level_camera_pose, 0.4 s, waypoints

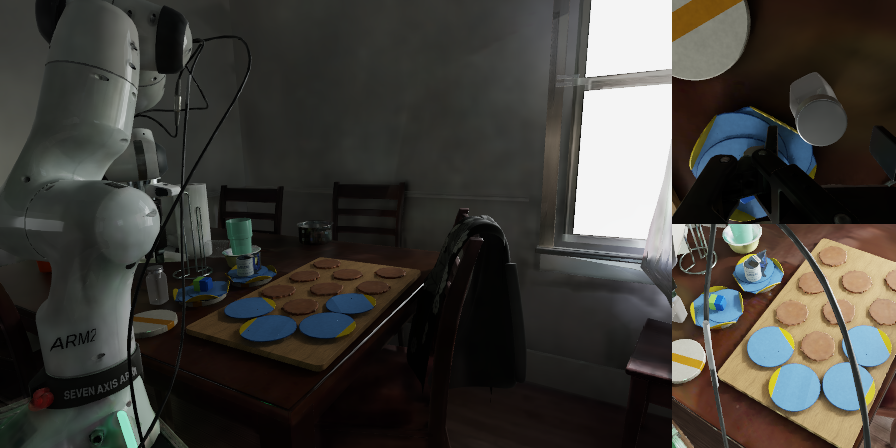R -511 310 1073, 2 100 -2, -72 3 70, 71. Camera 437, -1 21 98, 100 4 0
R372578518502600498428503570071

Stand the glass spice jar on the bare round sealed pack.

R372586518500600500428500570071
